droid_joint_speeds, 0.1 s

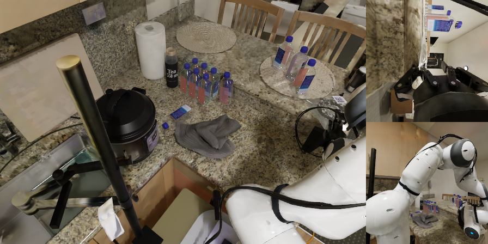R joints -30 35 17 -126 147 112 -87, 703 -51 160, 97 25 -1, 0 2 100, 56. Camera -211 70 890, 53 39 -75, 59 -81 0

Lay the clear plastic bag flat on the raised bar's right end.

[-0.03, -0.63, -0.05, -0.16, -0.82, 0.76, 0.66, 0.38]
